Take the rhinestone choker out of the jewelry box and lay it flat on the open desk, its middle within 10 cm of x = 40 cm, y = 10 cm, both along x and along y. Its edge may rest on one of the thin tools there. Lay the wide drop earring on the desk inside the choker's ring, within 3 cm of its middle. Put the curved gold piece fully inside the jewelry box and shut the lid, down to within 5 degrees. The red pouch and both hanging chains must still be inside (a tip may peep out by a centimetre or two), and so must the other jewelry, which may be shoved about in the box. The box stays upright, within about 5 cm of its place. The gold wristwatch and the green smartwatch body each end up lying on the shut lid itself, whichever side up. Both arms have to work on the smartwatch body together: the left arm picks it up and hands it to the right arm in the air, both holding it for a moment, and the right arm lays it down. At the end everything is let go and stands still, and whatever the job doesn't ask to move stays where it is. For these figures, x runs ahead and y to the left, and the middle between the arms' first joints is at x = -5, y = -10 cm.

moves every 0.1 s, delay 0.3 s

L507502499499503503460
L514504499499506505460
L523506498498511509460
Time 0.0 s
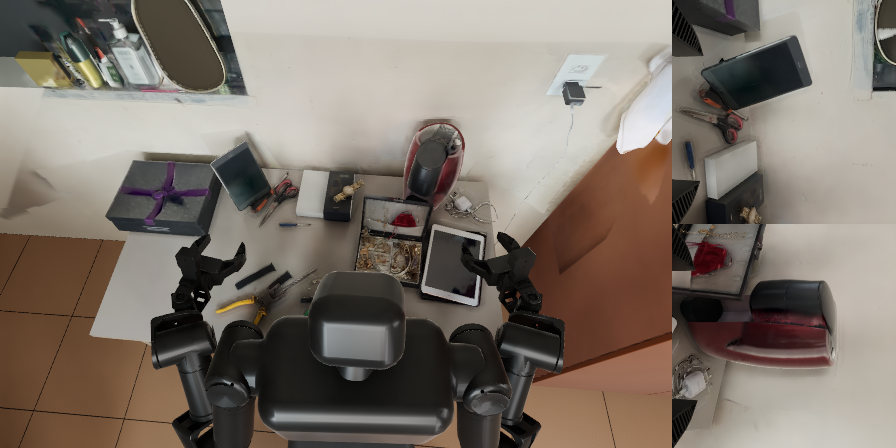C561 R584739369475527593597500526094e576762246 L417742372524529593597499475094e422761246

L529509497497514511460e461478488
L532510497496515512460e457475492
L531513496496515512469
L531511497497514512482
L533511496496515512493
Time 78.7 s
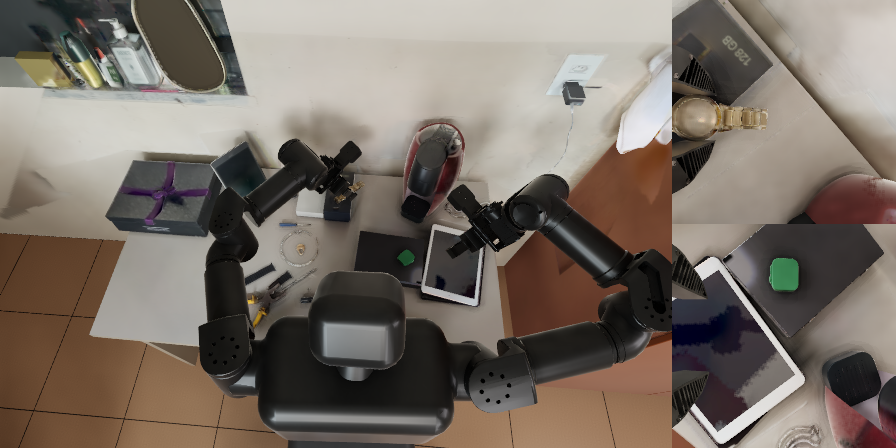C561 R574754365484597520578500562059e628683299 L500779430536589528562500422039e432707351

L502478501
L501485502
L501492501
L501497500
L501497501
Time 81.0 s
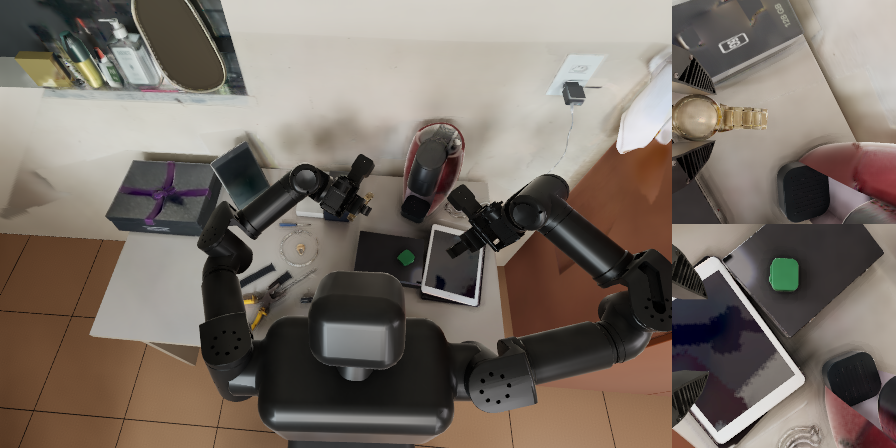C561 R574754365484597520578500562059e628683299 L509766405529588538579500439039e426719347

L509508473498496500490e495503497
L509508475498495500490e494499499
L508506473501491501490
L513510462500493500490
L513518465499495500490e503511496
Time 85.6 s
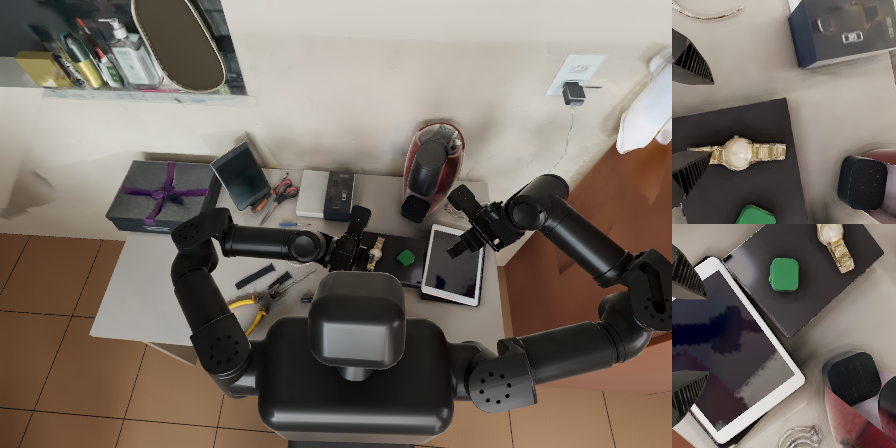C561 R574754365484597520578500562059e628683299 L502765368517589543593501463057e407708342

L474487499
L479489499
L483490500e483485486
L487492500e487485489
L489494500
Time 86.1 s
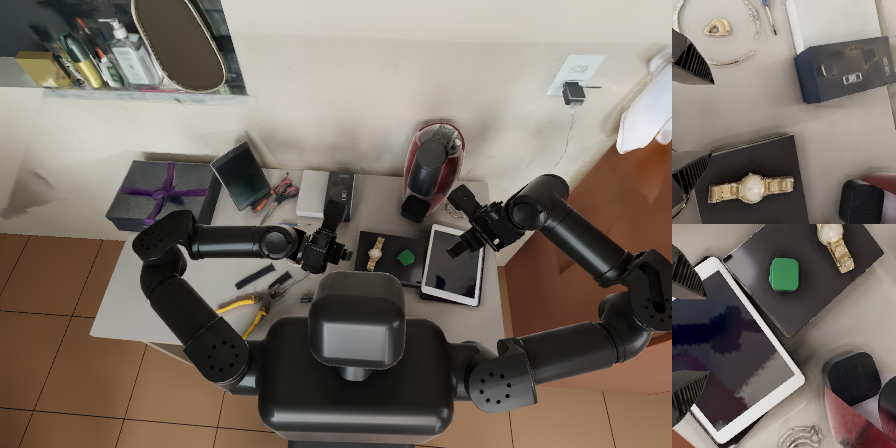C561 R574754365484597520578500562059e628683299 L488759368517589543593501463057e394699334

L491496498
L493496498
L494496499
L495496500e494490494
L495496500e494489494
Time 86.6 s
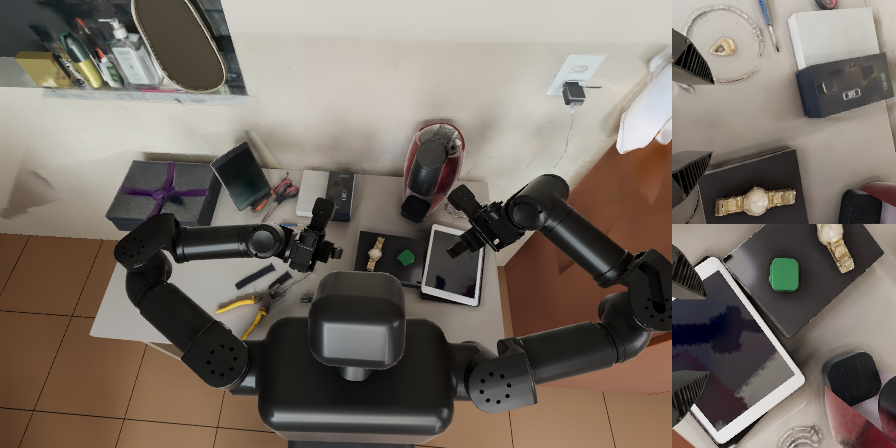C561 R574754365484597520578500562059e628683299 L483756368517589543593501463057e389695330

L493496500
L495498499
L498499499
hold
hold
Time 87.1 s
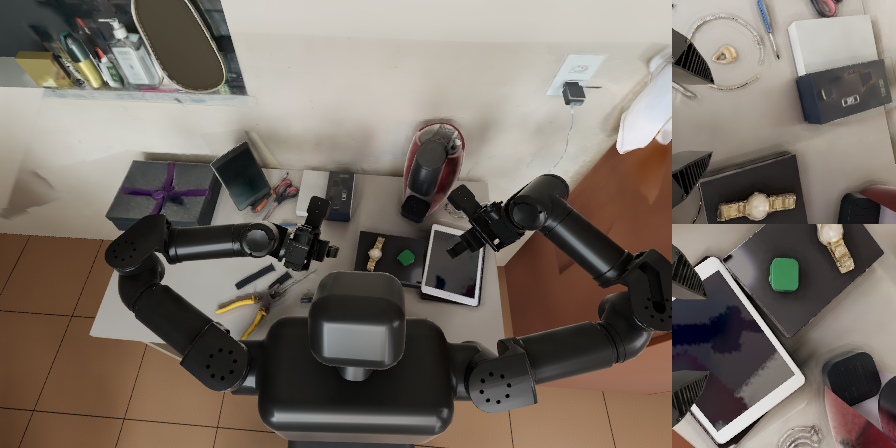C561 R574754365484597520578500562059e628683299 L480754368517588544593501463057e387692328

hold
hold
hold
hold
hold
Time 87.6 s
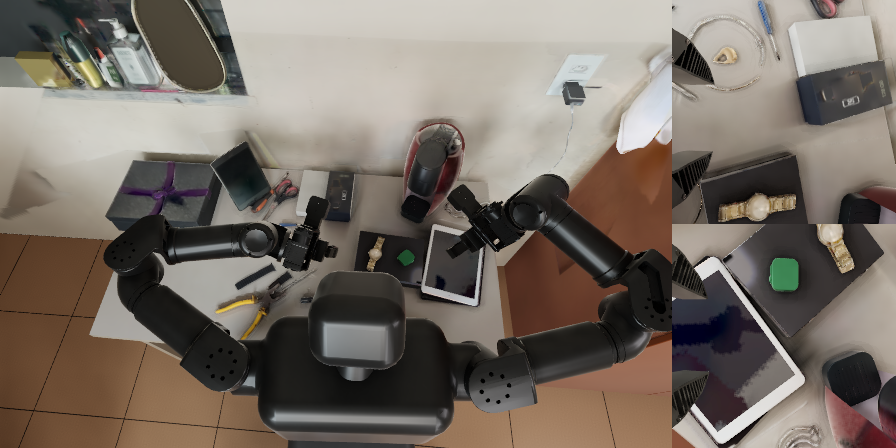C561 R574754365484597520578500562059e628683299 L480754368517588544593500463057e387692327

hold
hold
hold
hold
hold
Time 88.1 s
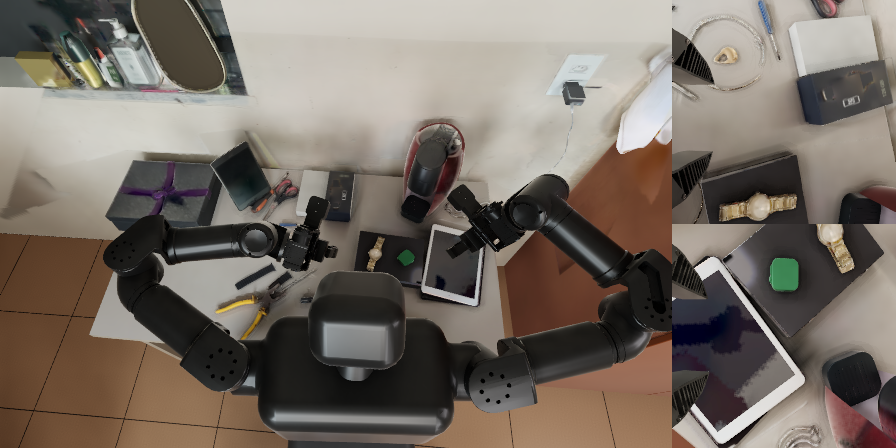C561 R574754365484597520578500562059e628683299 L480754368517588544593500463057e387692327

hold
hold
